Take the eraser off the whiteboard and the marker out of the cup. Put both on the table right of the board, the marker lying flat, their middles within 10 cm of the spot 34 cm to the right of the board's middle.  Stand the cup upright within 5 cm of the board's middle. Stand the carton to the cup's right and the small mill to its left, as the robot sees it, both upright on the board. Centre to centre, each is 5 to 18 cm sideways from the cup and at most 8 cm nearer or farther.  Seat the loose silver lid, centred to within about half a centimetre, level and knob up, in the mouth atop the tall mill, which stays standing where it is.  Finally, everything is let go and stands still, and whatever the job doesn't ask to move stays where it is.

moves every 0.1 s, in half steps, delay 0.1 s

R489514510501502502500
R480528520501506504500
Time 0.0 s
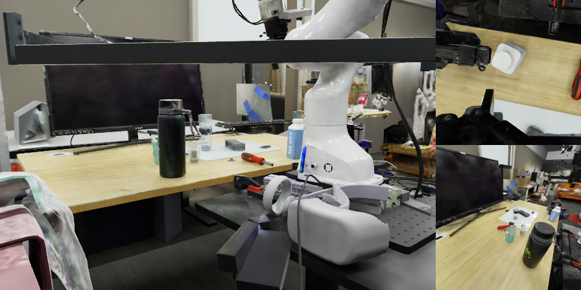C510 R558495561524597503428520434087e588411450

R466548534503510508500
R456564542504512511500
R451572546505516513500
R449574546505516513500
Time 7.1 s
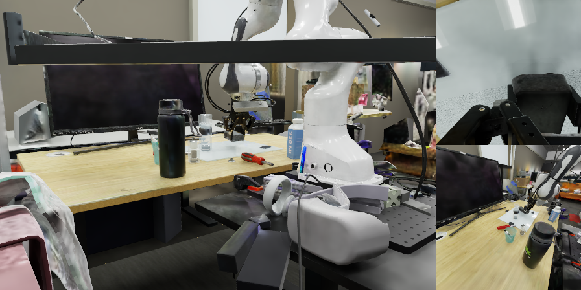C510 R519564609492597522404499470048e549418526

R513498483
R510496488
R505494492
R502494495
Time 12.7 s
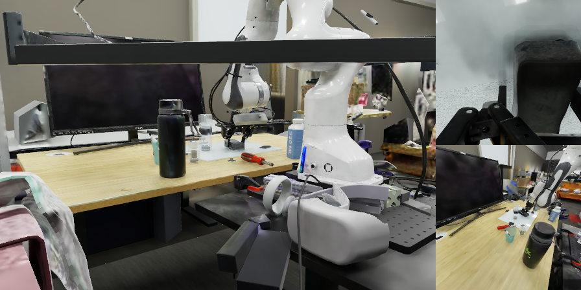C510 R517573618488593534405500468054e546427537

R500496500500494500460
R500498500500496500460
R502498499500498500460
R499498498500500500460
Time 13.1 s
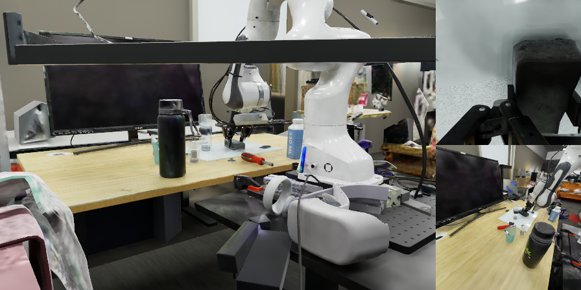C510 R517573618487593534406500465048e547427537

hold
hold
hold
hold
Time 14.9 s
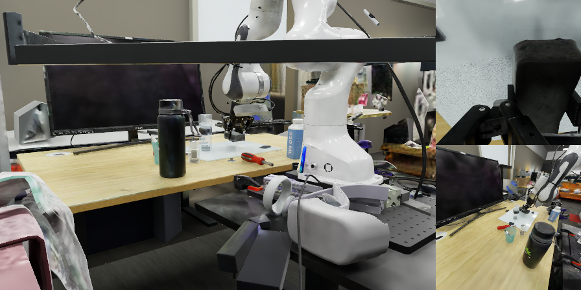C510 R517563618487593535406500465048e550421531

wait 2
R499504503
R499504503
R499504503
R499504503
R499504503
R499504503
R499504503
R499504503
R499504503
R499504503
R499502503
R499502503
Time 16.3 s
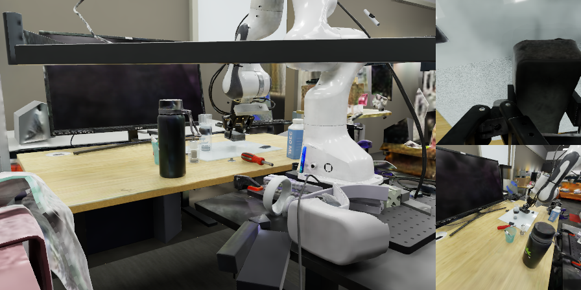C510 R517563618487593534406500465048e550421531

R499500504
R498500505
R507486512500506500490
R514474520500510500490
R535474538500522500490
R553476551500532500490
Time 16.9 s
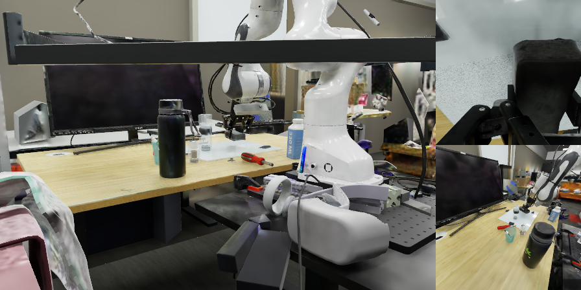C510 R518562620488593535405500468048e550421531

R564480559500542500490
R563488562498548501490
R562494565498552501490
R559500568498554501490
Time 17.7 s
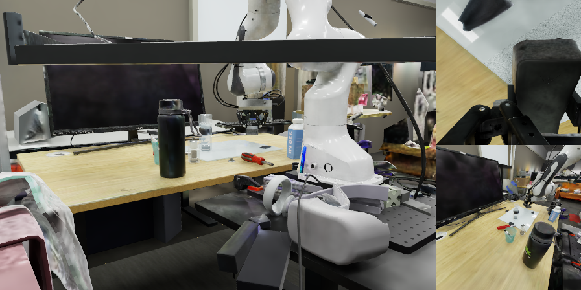C510 R539560638505593536401499516048e543425533

R562504577502558499490
R563504579501556497490
R565504578501556497490
R563504579501554497490
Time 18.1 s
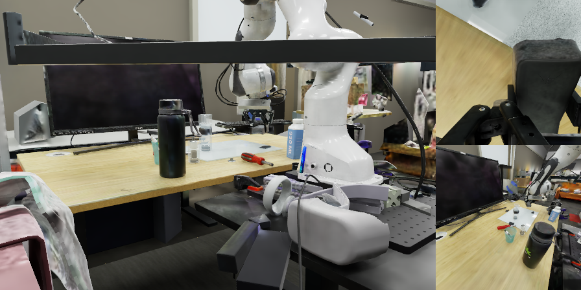C510 R550561648514594532409499542048e539431537

R562510577503552497490
R557516573503546497490
R543516559503536497490
R530526547501526497490
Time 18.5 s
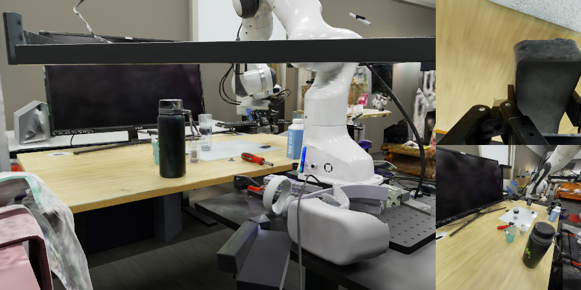C510 R558563656521593529421499561048e537438542

R522530537501520497490
R519530529501518497490
R515528524501516497490
R511518519501512497490
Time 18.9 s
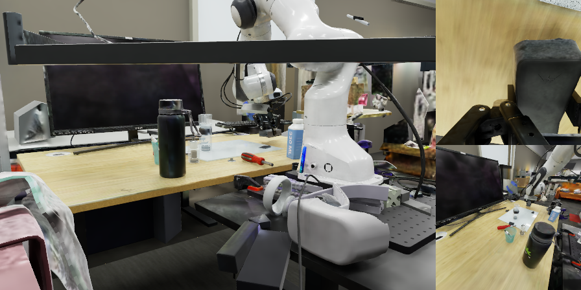C510 R561568660524593527425500567048e536444546

R508512516501508497490
R505510513502508499490
R504510511502506499490
R503512509502506499490
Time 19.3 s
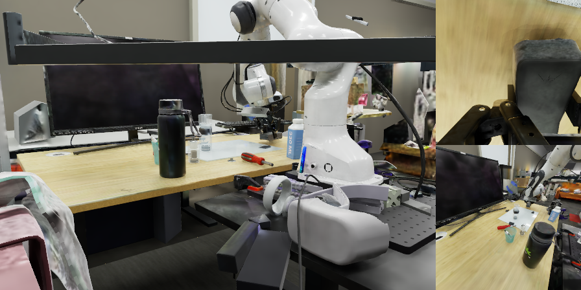C510 R562571660525593527426500568048e535447547

R502514510
R500510511
R500504511
R498500511
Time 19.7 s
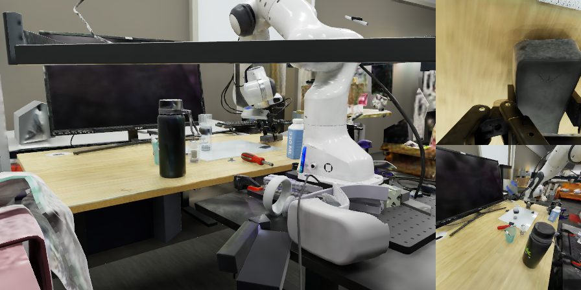C510 R562573660525593526427501568048e535449548

R498496511503506501490
R498496511503506501490
R500496511
R501496508
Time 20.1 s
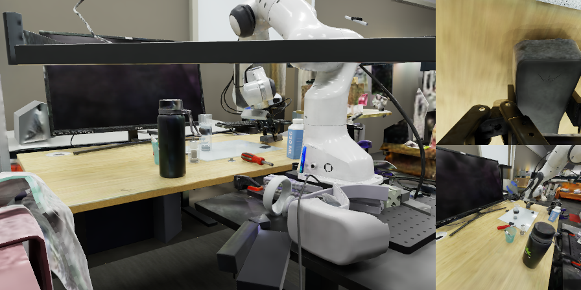C510 R562573661525593526428500569048e535449548

R501498504
hold
hold
hold
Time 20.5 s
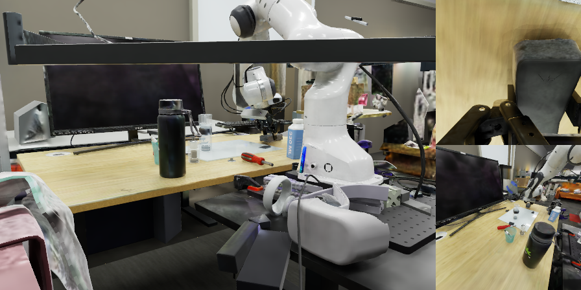C510 R562573662525593527429499570048e535449548

hold
hold
hold
R502500499500498500539
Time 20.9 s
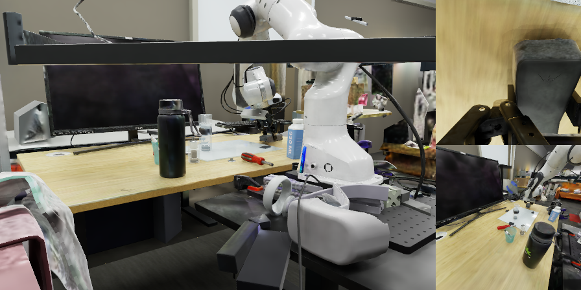C510 R562573662525593526429500570048e535450548

R500500500500498500539
R500498500500500500539
R500498500500500500531
R498498501500500500522
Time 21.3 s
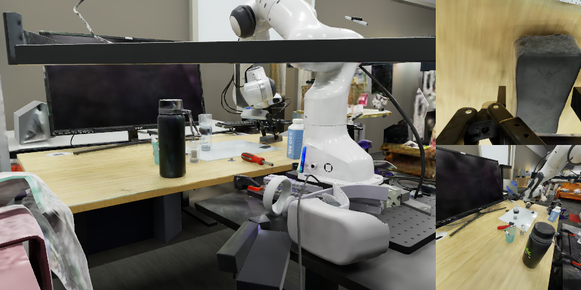C510 R562573662525593526428500570074e535450548

R499498498500500500513
hold
hold
hold
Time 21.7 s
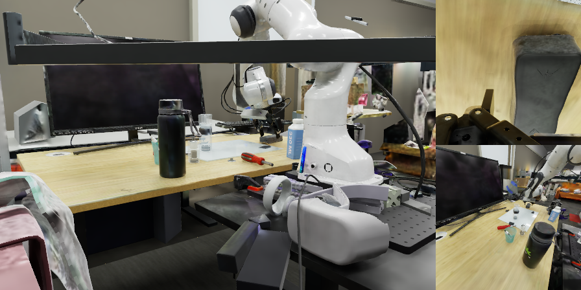C510 R562573662526593526428500570087e535449548

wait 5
R496486495
R492472490
R482450479
R475430467498502501500
R465426445495506504500
R457428429494510507500
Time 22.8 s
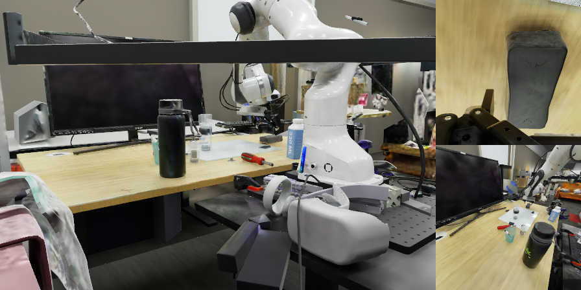C510 R558566661525593526429499570087e534445545

R453436417492512507500
R453444413490512508500
R454448410490512508500
R454452410491514510500
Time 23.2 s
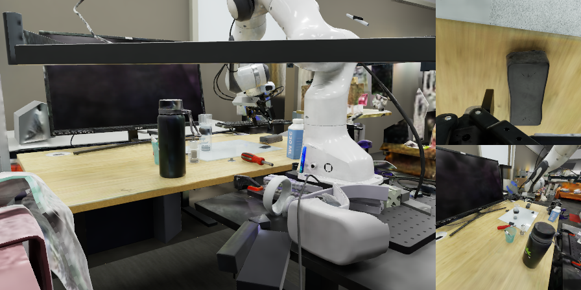C510 R550558652523595521433500574087e532436538

R454454410491514510500
R452454411491514510500
R451454413491514512500
R449456414491514512500
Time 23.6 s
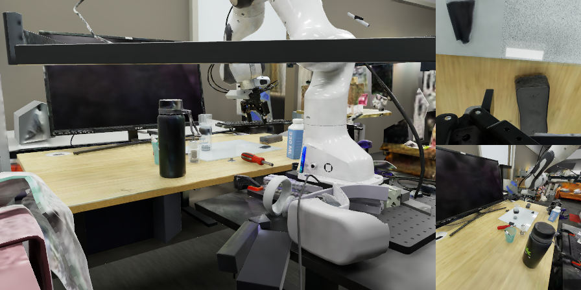C510 R542552641520597515438500578087e532429530

R449456414491516512500
R449458414491516512500
R448458415494516513500
R446460417494516513500
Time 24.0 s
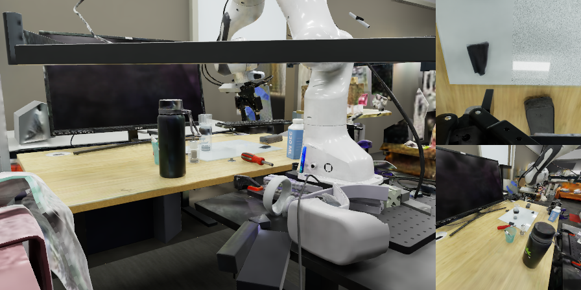C510 R533547631516598510444501583087e534423523

R446460417493516515500
R446460417493516515500
R446460417493516515500
R446462417493518515500
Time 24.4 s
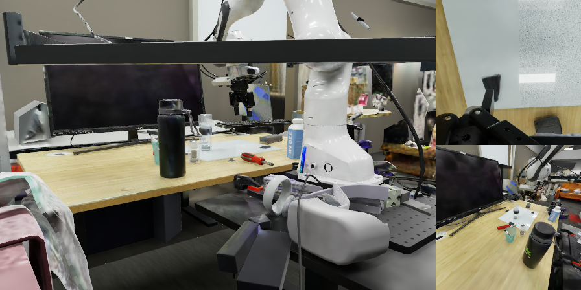C510 R524542620510599505450500587087e537417517

R444464418493518515500
R443464421493518515500
R441466421494516517500
R441466421494516517500
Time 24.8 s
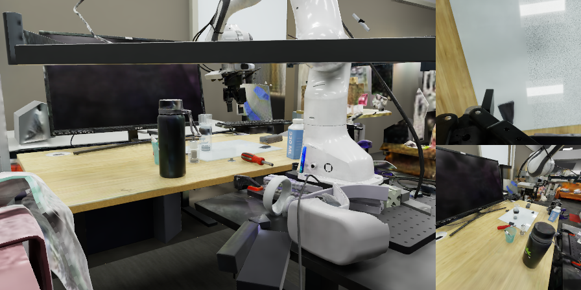C510 R515538610504600501458501591087e542413511

R439470422494518517500
R437472421494518519500
R433474422494518519500
R431476421494518519500
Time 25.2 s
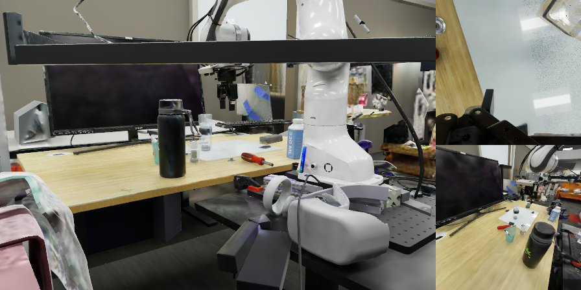C510 R506535600498600499465501594087e546409506

R429478422495520521500
R428480424495520521500
R426482425496520523500
R423484430498520524500
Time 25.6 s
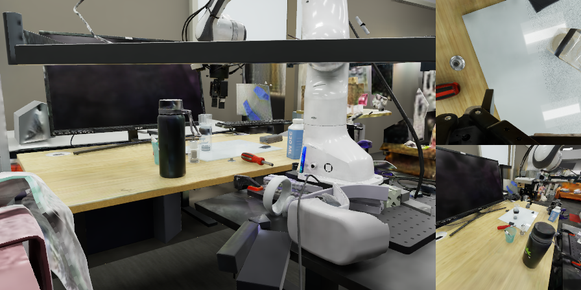C510 R496532590492600496472502596087e551407503

R422488433498520524500
R422492433498520524500
R422494433497522522500
R423498435499522522500
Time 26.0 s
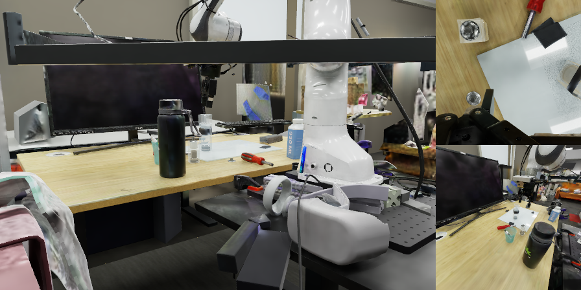C510 R484531580484599495479501598087e553406500

R423500436499522522500
R424502438499520522500
R427504440499520522500
R427504441499520520500
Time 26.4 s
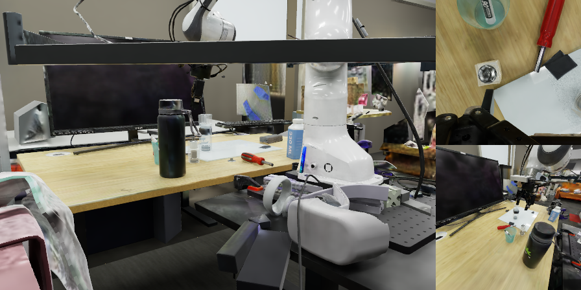C510 R473531570476597496487500599087e553405498

R427506441499520520500
R428508443501520519500
R429512445501520519500
R432518448502520516500
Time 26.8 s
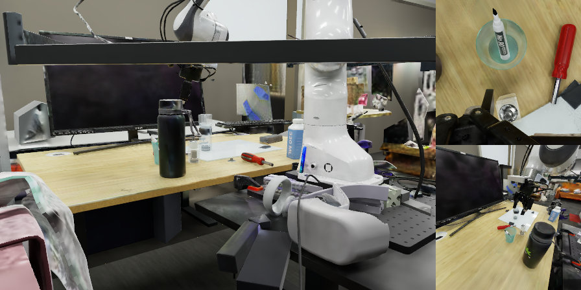C510 R461532560468595497493501600087e551406496

R455518470500516511500
R459522477501516508500
R462522484501516508500
R460522485503516509500
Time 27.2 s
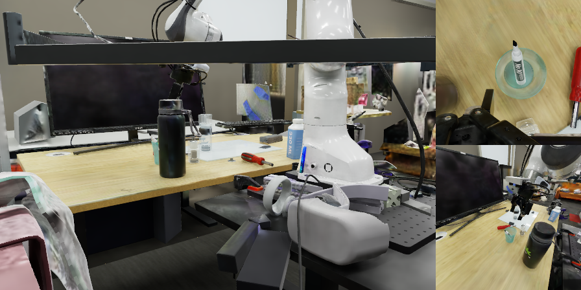C510 R454533553464593498498501600087e549406495

R467520491503514508500
R473524495504512505500
R479524501504510505500
R481524505503510503500
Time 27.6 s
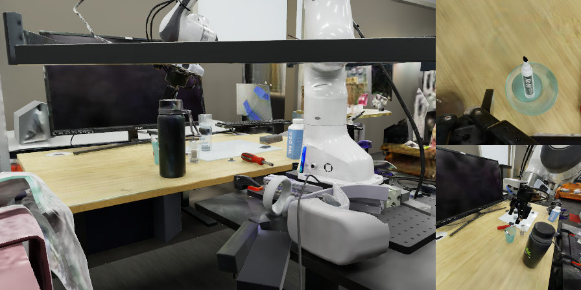C510 R450535550461592499501501600087e546407494

R481524507503508503500
R481522507504508505500
R479522508504508505500
R480522509504506505500
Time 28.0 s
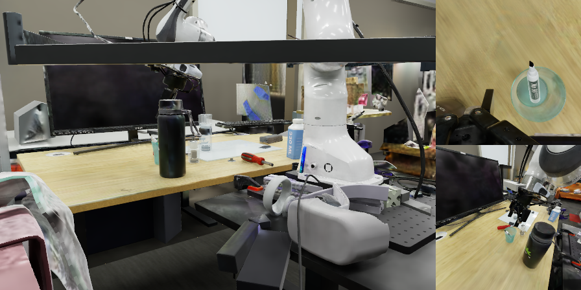C510 R448538548461592499503502600087e544407494

R483520511505504502500
R487516516505504502500
R489512517505504502500
R492508518505504502500
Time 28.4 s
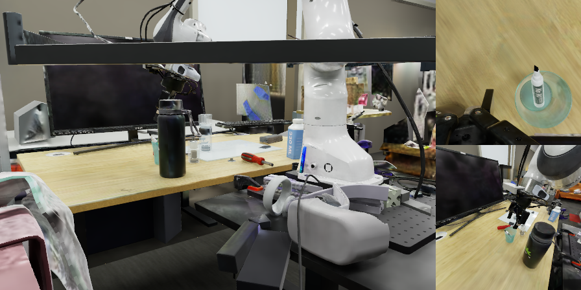C510 R447539547461592499504502600087e542408494

R492508518505504502500
R492508518505504502500
R494508517505504502500
R495508515
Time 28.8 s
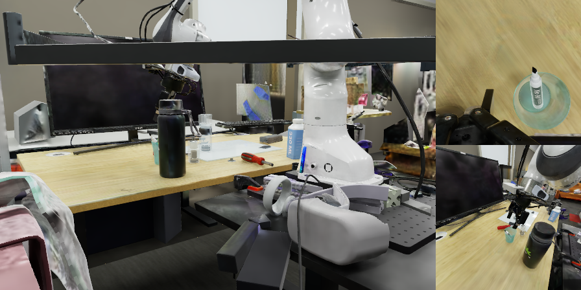C510 R446539548460592501505501600087e541408494

R495506510
R498504507
R499500504
hold
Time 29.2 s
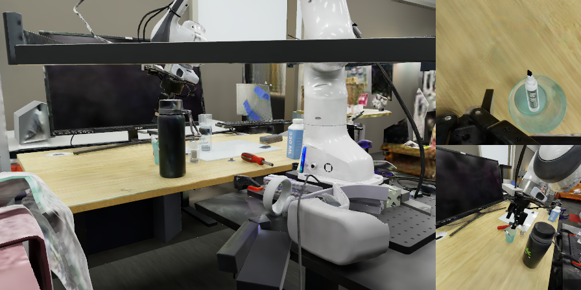C510 R446540549460591502506500600087e539409494

R503496501
hold
hold
R501498497
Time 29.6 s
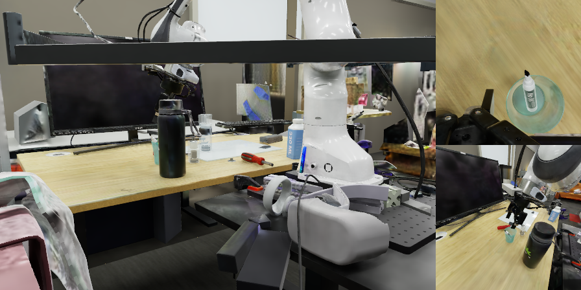C510 R446540549460591503506500600087e539409494

R501498497
R501498497
hold
R501498497
R501498497
hold
hold
R501498497
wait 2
R499506496498484501480
R495514498498468501480
R491522499498456501462
R488528507498452501472
